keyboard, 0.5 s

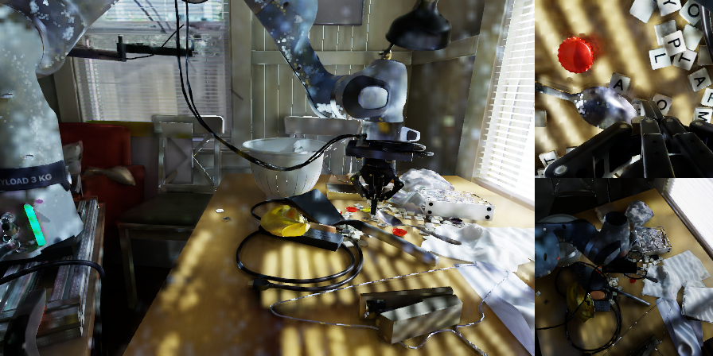R 266 284 743, 0 100 -2, -90 1 44, 2. Camera 315, 0 27 96, 100 -1 0

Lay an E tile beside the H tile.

> f4
